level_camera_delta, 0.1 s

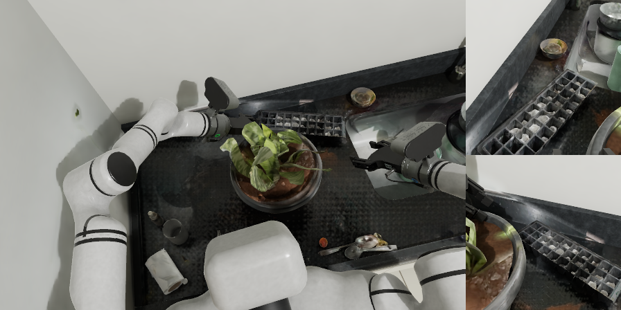R 249 741 391, -41 66 62, 83 -1 55, 62. L -10 772 506, 64 68 36, 51 -3 -86, 46. Camera 960, -10 87 48, 99 11 0

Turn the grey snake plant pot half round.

R500500500 L483495519503490502498
